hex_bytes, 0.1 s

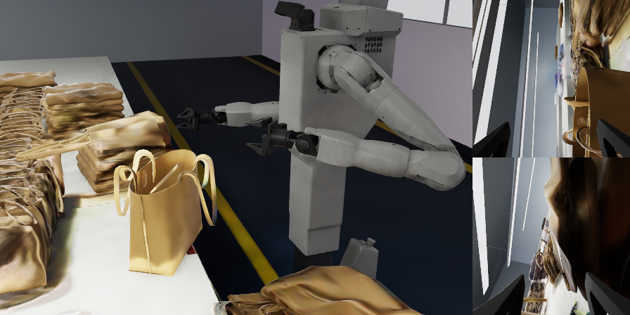R -268 677 2343, -88 1 -48, -12 96 24, 54. L 45 534 1701, -90 1 45, 2 100 2, 76. Camera 909, 0 34 94, 100 0 0

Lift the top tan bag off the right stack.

82580B7FB80881480464D8028048038077F8804259
